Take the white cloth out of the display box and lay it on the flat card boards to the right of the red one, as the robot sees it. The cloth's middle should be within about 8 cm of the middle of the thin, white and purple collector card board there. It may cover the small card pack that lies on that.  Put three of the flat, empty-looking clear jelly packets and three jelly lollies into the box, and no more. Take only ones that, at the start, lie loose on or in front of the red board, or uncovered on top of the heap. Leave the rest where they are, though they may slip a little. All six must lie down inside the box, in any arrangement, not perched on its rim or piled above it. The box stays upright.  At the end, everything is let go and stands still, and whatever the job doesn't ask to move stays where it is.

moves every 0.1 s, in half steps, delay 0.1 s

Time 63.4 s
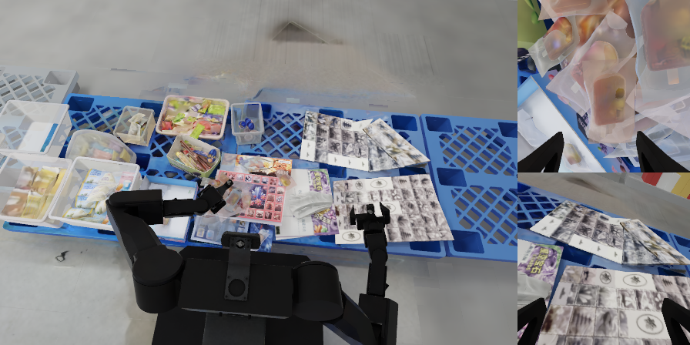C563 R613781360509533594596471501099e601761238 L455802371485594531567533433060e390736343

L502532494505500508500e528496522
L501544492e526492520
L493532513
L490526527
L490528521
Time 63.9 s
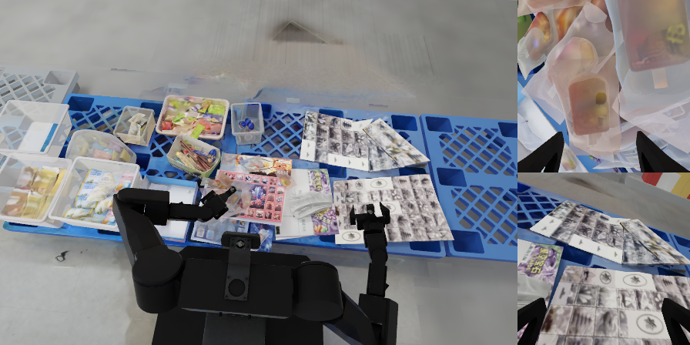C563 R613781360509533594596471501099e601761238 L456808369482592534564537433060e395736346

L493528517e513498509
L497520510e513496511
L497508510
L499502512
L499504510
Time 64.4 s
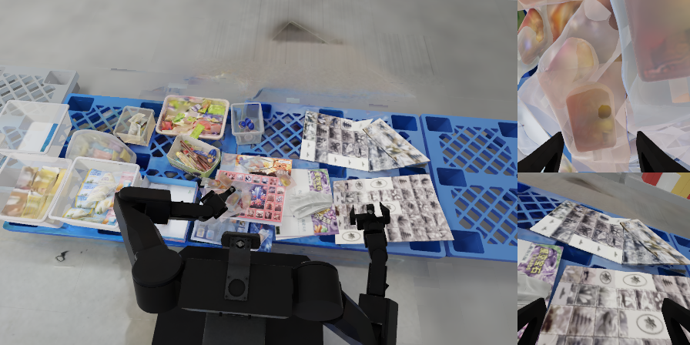C563 R613781360509533594596471501099e601761238 L455812370482593533564537433060e396736347

L499504510
L499504510
L498502506
hold
hold
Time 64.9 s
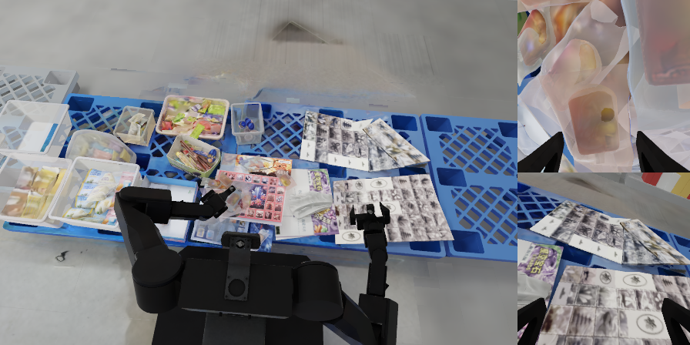C563 R613781360509533594596471501099e601761238 L455812371481592533565537433060e396736347

hold
L500500502500500500495
L502500500500500500495
L502500500500500500491
L502500500500500500491
L500500500500500500491
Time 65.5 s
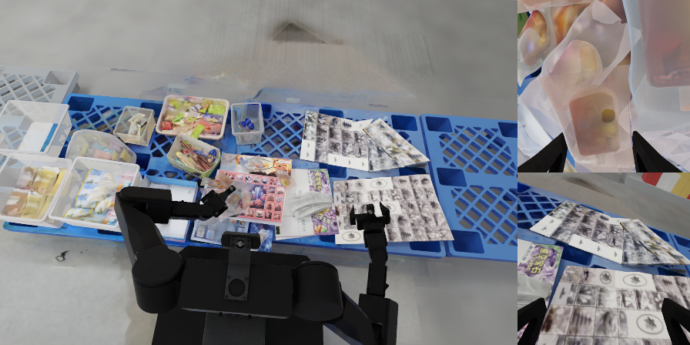C563 R613781360509533594596471501099e601761238 L455812371481592534565538434051e397736348

L500500500500500500491
L500500500500500500491
L500500500500500500491
L500500498500500500491
L500500500500500500495
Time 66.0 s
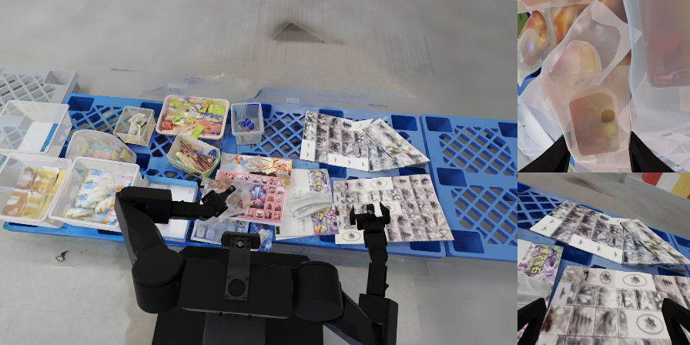C563 R613781360509533594596471501099e601761238 L455812371481592534565538434046e397736348

L500500498500500500495
L502492496500500500495
L506484494500500500506
L515458487
L525436482
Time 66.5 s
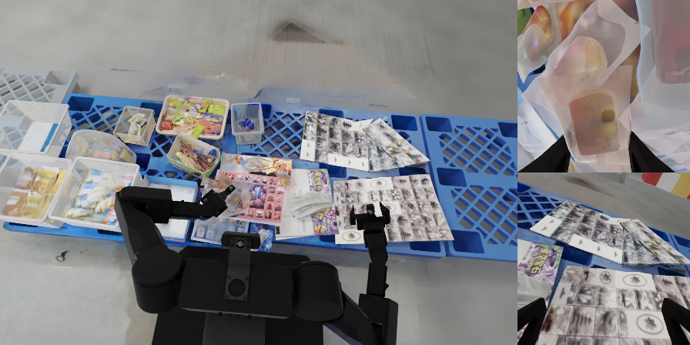C563 R613781360509533594596471501099e601761238 L454811371478592533566539435046e397734348

L534424477502506494500e516444531
L532428473500506494500e523438536
L526444478500510498500
L521466480500508498500
L509488481
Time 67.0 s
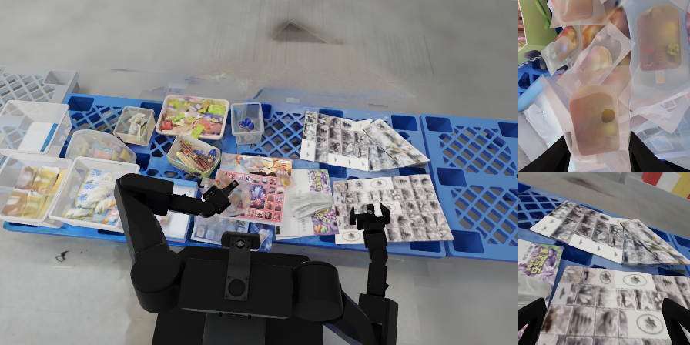C563 R613781360509533594596471501099e601761238 L459796369480592535566539436046e400724354

L507494487e511486509
L505494492e509484509
L506492494
L507496489
L505498490
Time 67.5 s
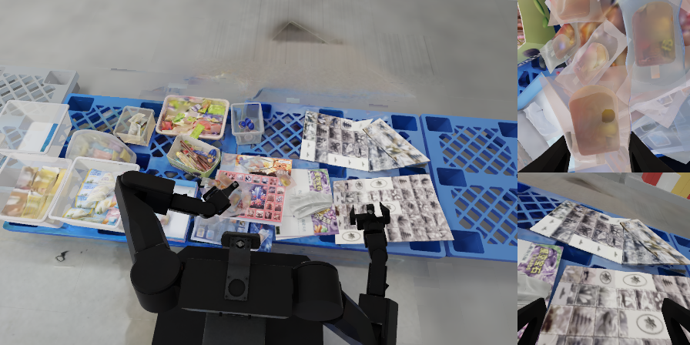C563 R613781360509533594596471501099e601761238 L459795368480592534565539435046e401722355

L506498494
L502500496
hold
hold
hold
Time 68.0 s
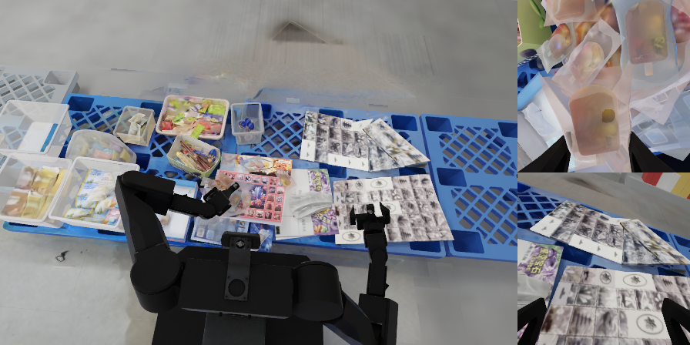C563 R613781360509533594596471501099e601761238 L459795367481592534565538434046e401722355

hold
L492498499500496498500
L486498497498492494500
L461498491495484488500
L435500485493474487500e433484467
L404506474487464483500e401484442
L399502470486466479500
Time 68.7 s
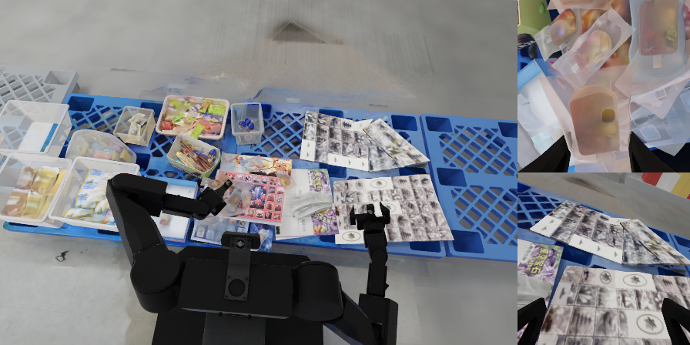C563 R613781360509533594596471501099e601761238 L454794365486595529575529441046e392721350

L392496475488458475500
L387506463484458477500
L399506470486458475500
L404506480488458477500
L419514484491464483500
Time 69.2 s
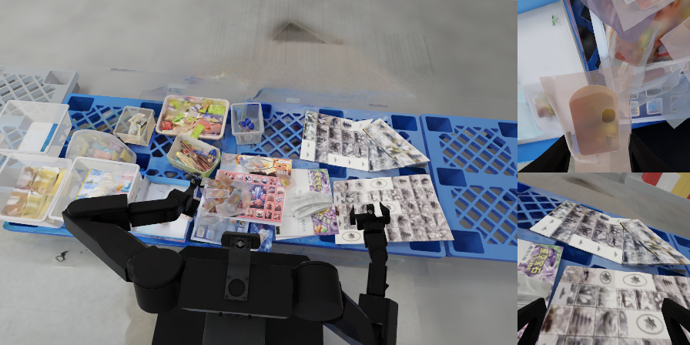C563 R613781360509533594596471501099e601761238 L432794357503599514594502467046e367719328

L427520490491466487500
L441524495491476493500
L442524501496482500500
L444540498498488502500
L439558491498492504500
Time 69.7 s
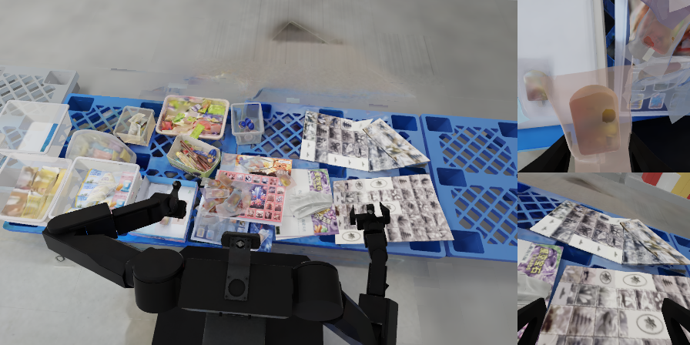C563 R613781360509533594596471501099e601761238 L423798355514598510598488482046e360717315

L437594487496490506500
L443618488495492508500
L453620486493492509500e514560495
L473608492494494504500e518564499
L480578496496494502500
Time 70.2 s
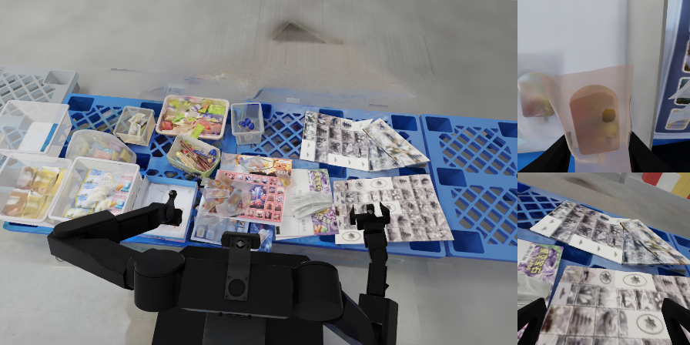C563 R613781360509533594596471501099e601761238 L416819353513599510598489484046e360724314

L472556502498494506500
L476542502498496504500
L483542493
L483530493498496504514
L483518491498496504513
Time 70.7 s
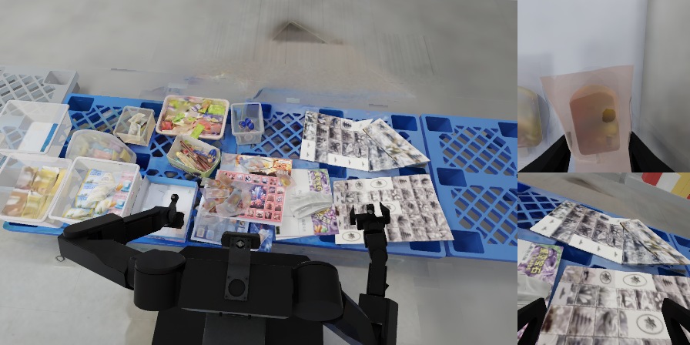C563 R613781360509533594596471501099e601761238 L415829354513599511598488485048e363731314

L483514489496498504509
L483512491
L483512491
L483512493
L487510493
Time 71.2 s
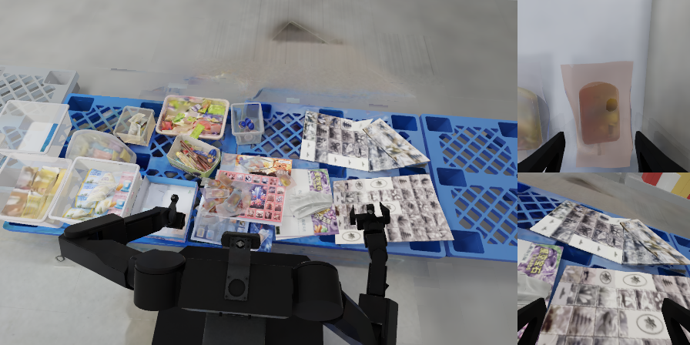C563 R613781360509533594596471501099e601761238 L414830354513599510598489486058e363732314

L492506495
L496504496
L498502498
hold
hold
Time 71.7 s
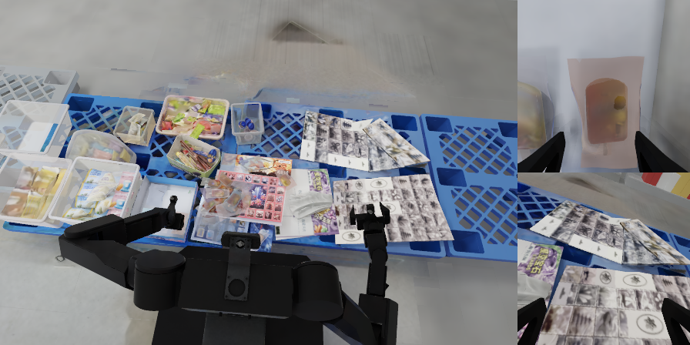C563 R613781360509533594596471501099e601761238 L413831353511599510599490486058e363732314

hold
L500488500
L500476502
L505440508
L509406509
L512366529508502495500
L519346539510502495500
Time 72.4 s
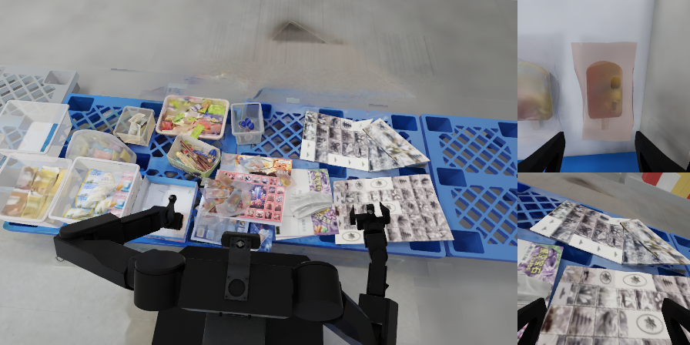C563 R613781360509533594596471501099e601761238 L413822351509599506599492487058e362728314

L545362561514502495520
L564386575518500497520
L586428597522500498512e539532557
L613456613524504496500e562554579
L617480615520502494500
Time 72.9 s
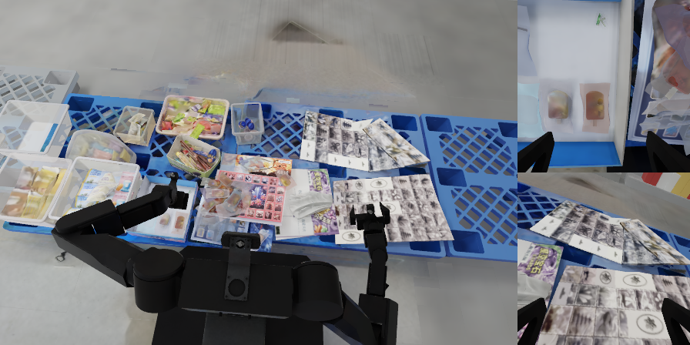C563 R613781360509533594596471501099e601761238 L423798368507598516599495489077e364723320

L592486623522498500500
L580488626520494502500
L584492622518494503500
L586494622520494504500
L582492622520494504500e603524564
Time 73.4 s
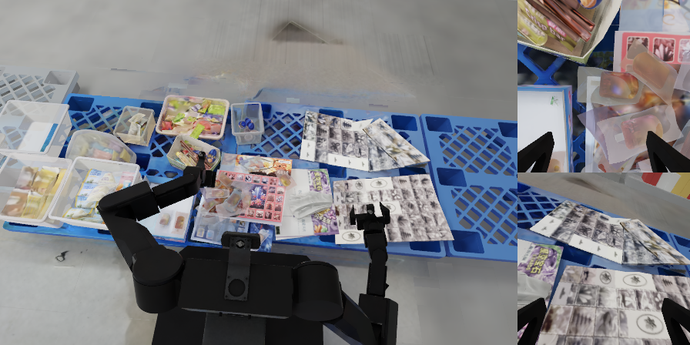C563 R613781360509533594596471501099e601761238 L448797396506594532599497489077e386734340

L567510607514494503500e596528547
L557528590510492499500
L536548571506492502500
L527558560
L513546541
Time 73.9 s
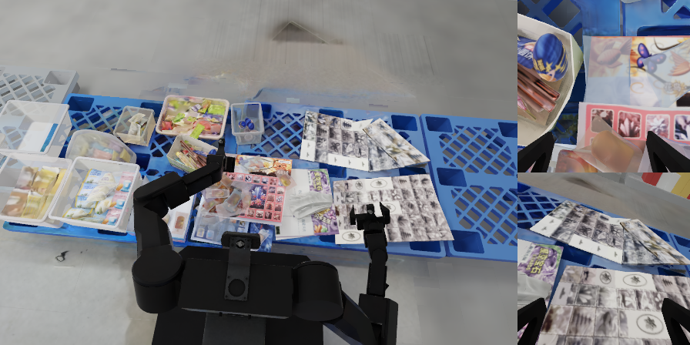C563 R613781360509533594596471501099e601761238 L465804418504590543600501490077e407740351

L502536524
L497518510
L498504506
L504496502
L506494502
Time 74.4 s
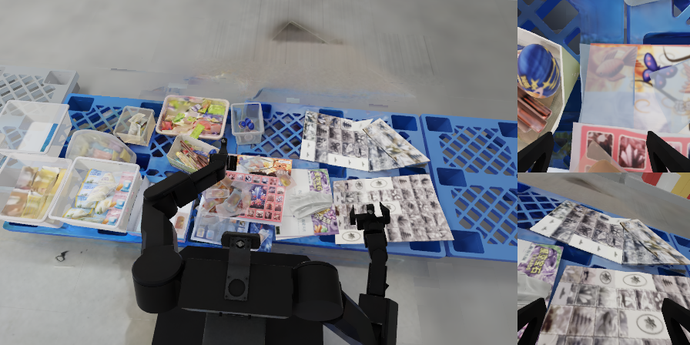C563 R613781360509533594596471501099e601761238 L465810422501590543600503492077e414742352

L506496502
L506494502
L506496502
L506498500
L504498500
hold
